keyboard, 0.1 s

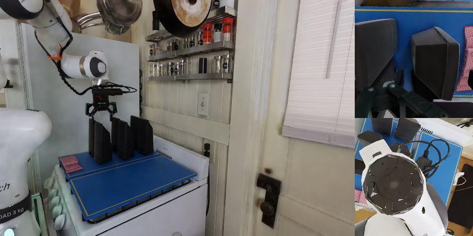R -382 195 925, 1 100 1, -77 1 -63, 87. Camera 444, 0 17 99, 100 -3 0

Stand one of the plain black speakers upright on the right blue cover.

> f8
